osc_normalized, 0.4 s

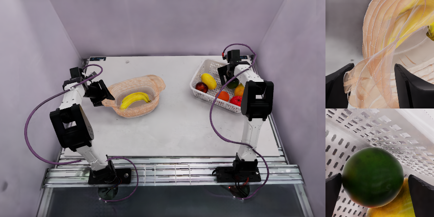R 523 -366 59, 50 -26 -82, 8 -94 34, 83. L 366 332 118, 43 -36 -83, 25 -83 49, 52. Camera -180 34 949, 51 1 -86, -1 -100 -2

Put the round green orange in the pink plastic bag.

[0.001, 0.002, 0.009, 0.000, 0.000, 0.000, -1.00, 0.000, 0.000, 0.000, 0.000, 0.000, 0.000, 0.73]
